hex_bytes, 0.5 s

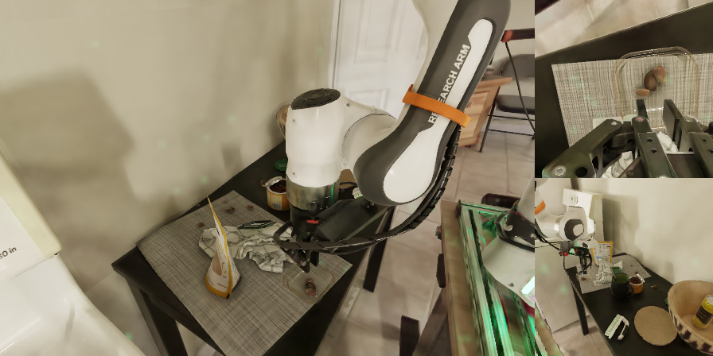R 65 471 412, 1 100 0, -79 1 -62, 22. Camera 542, -2 54 84, 100 4 0

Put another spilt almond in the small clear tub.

64D7675B680082F6D2914
